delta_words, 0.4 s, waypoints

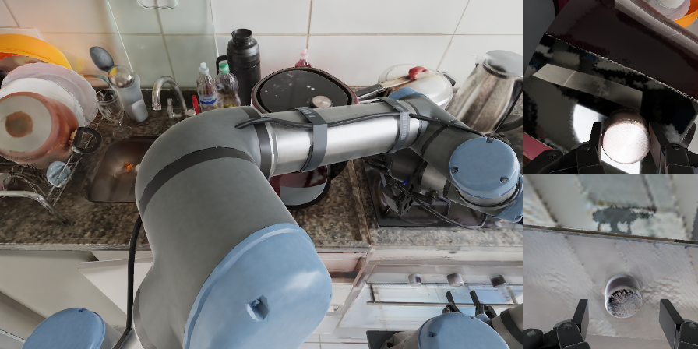R 556 918 323, 1 0 100, -99 10 1, 60. L 184 493 500, -70 26 67, -46 -87 -15, 40. Camera 751, -1 77 64, 100 1 0

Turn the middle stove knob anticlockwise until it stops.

R right 1 down 1 tipaway 0 close 1 L right 1 away 1 tipaway 33 ccw 12 tipright 32 close 1
